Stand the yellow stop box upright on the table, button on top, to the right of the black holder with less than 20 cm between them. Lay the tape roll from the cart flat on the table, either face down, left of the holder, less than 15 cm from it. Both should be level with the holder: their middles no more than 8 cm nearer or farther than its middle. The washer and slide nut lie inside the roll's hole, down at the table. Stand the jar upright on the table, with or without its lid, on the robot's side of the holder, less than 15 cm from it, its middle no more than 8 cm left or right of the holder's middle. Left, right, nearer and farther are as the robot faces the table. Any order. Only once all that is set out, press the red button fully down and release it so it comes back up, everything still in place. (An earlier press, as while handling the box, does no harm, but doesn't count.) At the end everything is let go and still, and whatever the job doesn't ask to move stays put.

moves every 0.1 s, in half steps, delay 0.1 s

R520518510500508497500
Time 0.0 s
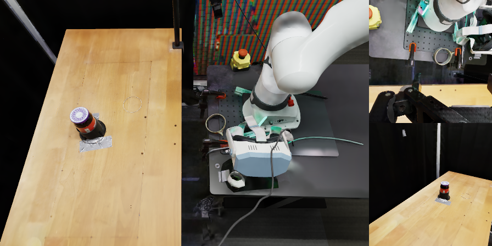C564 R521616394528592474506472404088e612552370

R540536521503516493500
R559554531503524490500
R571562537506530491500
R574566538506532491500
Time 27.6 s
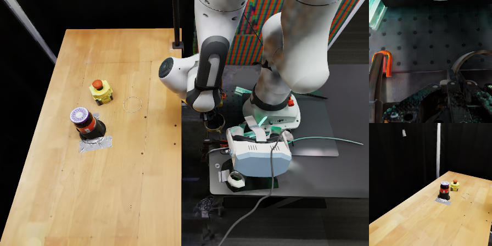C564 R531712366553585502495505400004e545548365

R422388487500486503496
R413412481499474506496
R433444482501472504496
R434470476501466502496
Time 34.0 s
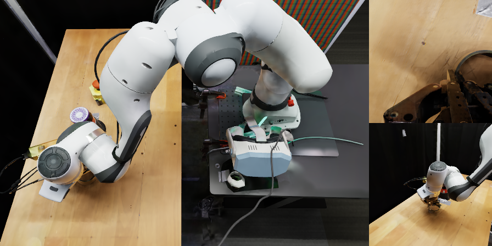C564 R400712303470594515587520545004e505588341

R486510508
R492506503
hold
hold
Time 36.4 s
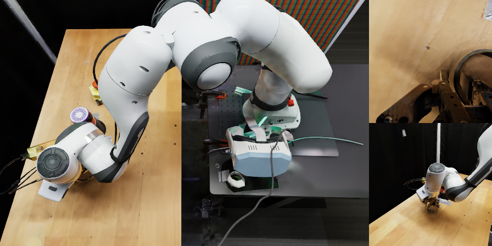C564 R398714303470594515586520546030e504590341

R502498503
R502498503
R502498503
R502498503
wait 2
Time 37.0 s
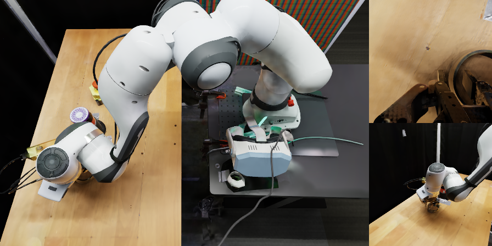C564 R398714304470594516587520546030e504590341

hold
hold
hold
R502470499
R502440499
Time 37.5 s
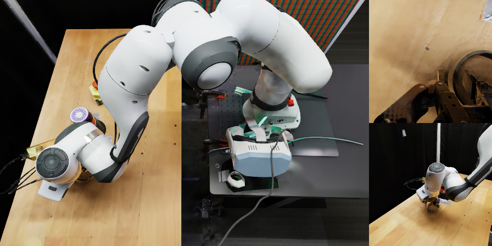C564 R398713304470594516586520546030e504589341

R518400502498498497500
R538374505496496495500
R570400511493488487500
R595434515492482481500
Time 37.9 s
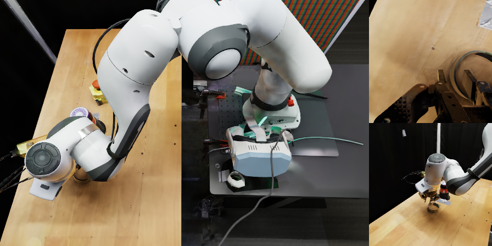C564 R399700303470594516585519548030e508583343

R611470521491478477500
R589492517492484481500
R586498517490482483500
R588498513487480482500
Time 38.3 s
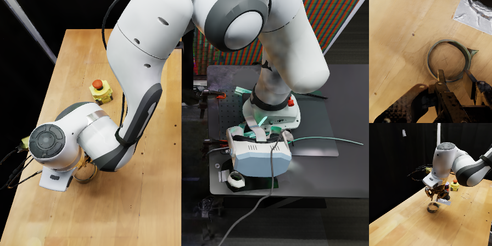C564 R412694305478597512581512557030e514571349

R596496510486476481500
R572492507488482487500
R572488507486482488500
R576488507485480486500
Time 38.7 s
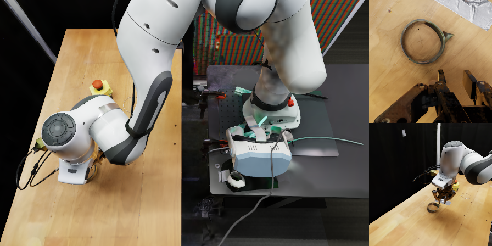C564 R426694307488599507575505566030e519565354

R586490507486478483500
R565490508487484489500
R566488509489484488500
R573488509488480487500
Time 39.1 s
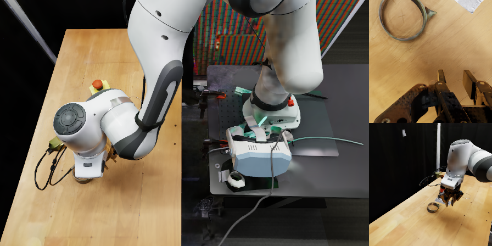C564 R437694308495600503568501574030e523561357

R583486509486478483500
R564486510489484488500
R567484514491484487500
R574484513489482485500
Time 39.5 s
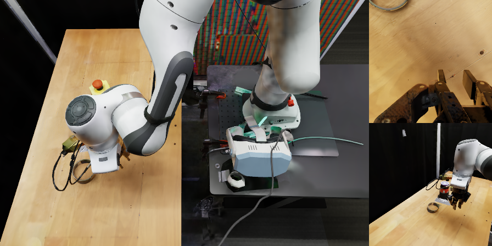C564 R450693309504600499558499582030e528557360

R585484512490478483500
R563484512491484487500
R563482512491484487500
R567482511489482485500
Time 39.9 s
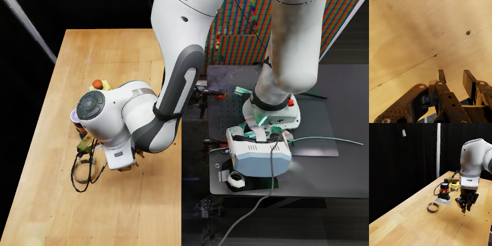C564 R462693310513599497549497587030e532554361

R580482512488480484500
R559484510492486489500
R560482511492486489500
R566482509491482487500
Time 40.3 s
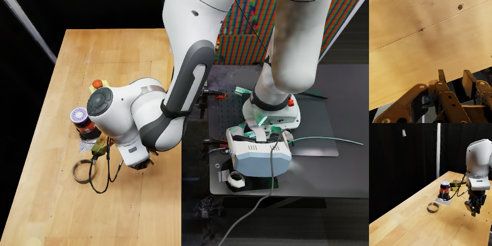C564 R475692312523597496537495593030e538551361

R576480509488480484500
R555482507489486488500
R556482509490484490500
R562482507489482488500
